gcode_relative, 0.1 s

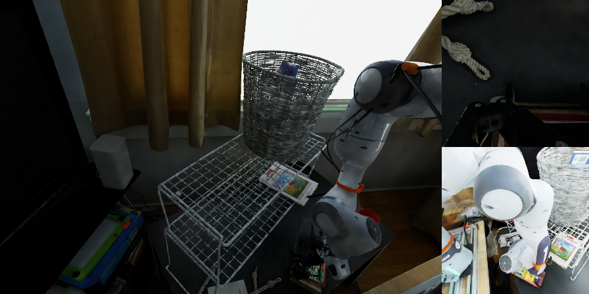R 324 26 18, 30 34 -89, 72 -69 -2, 75. Camera 26 450 871, 73 -30 -61, -34 -94 5

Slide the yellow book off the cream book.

G91 G1 X-7.7 Y-6.8 Z0.0 A-0.2 B0.1 C3.3 S75.2
